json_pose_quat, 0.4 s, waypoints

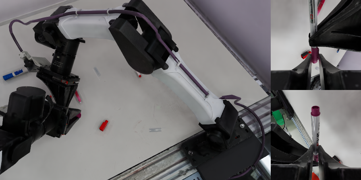R 276 45 75, -49 62 -62, 35 -50 -79, 9. L 233 25 79, 51 -45 -73, 46 -58 68, 13. Camera -110 6 718, 45 -23 -86, -46 -89 0
{"right": {"position": [0.276, 0.045, 0.075], "rotation": [0.412, -0.854, -0.280, 0.150], "gripper": 0.009}, "left": {"position": [0.233, 0.025, 0.079], "rotation": [0.324, 0.872, 0.326, 0.170], "gripper": 0.013}}

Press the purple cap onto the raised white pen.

{"right": {"position": [0.278, 0.047, 0.077], "rotation": [0.416, -0.854, -0.276, 0.148], "gripper": 0.000}, "left": {"position": [0.228, 0.022, 0.079], "rotation": [0.325, 0.874, 0.321, 0.164], "gripper": 0.034}}
